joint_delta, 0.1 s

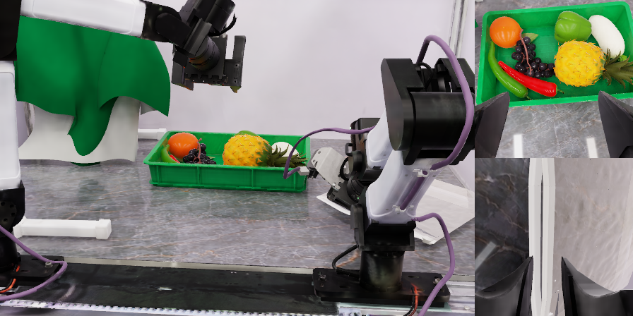R joints 3 48 4 4 2 -58, 240 -325 26, 77 2 -64, 56 -50 67, 27. L joints -58 95 81 -20 -47 -25, 334 -7 251, 92 -8 -39, -10 -100 -2, 84. Camera -733 -149 489, 93 8 -35, 9 -100 0

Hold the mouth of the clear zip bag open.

R479522509525462482498 L500500500500501500500
